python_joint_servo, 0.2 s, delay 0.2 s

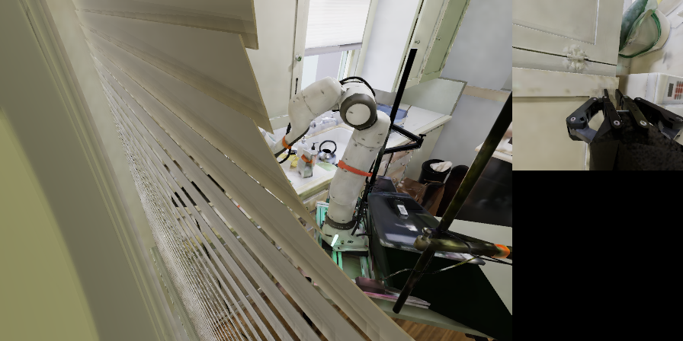R joints -15 -9 15 -136 -93 126 24, 576 -175 375, 48 -83 -29, -30 15 -94, 23. Camera 178 866 938, 20 -81 -56, -97 -24 0
arm.servo_j([-0.268, -0.163, 0.254, -2.368, -1.627, 2.197, 0.420])
arm.gripper.move(0.023)

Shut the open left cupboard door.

arm.servo_j([-0.288, -0.102, 0.234, -2.302, -1.677, 2.232, 0.440])
arm.gripper.move(0.024)
